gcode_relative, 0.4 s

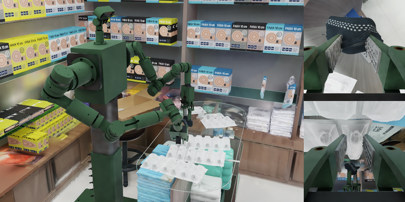R 487 82 28, -10 70 -71, -99 -14 0, 26. L 456 401 46, 4 -5 -100, -75 66 -6, 37. Base. Camera 841 -1479 858, -30 89 -34, 95 32 0

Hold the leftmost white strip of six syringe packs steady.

T1 G91 G1 X-0.3 Y0.3 Z-0.3 A0.1 B0.1 C0.0 S44.1
T2 G91 G1 X-1.0 Y0.8 Z-0.9 A0.0 B0.1 C-0.1 S57.9
